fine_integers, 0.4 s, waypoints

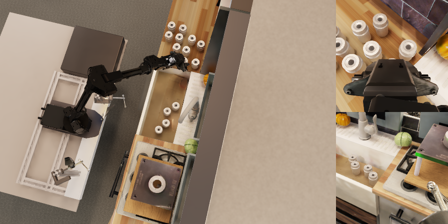R 345 356 48, 42 47 -78, 73 -68 -2, 34. Camera 399 -114 1241, -5 20 -98, 97 24 0
34519,35628,4849,-24984,-10847,-8720,3392

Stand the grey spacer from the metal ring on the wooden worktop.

34158,36219,5002,-24781,-10995,-8852,0
